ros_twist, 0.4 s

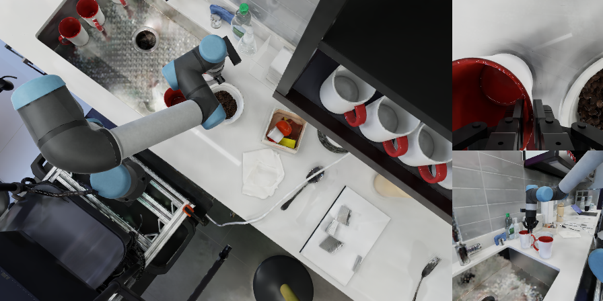R 494 -10 111, 3 8 -100, -34 -94 -9, 8. Camera 201 -302 1433, 8 6 -99, 62 -78 0

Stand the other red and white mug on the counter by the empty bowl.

twist: {linear: {x: -0.001, y: 0.000, z: 0.058}, angular: {x: 0.00, y: 0.01, z: 0.00}}
gripper: {position: 0.058}
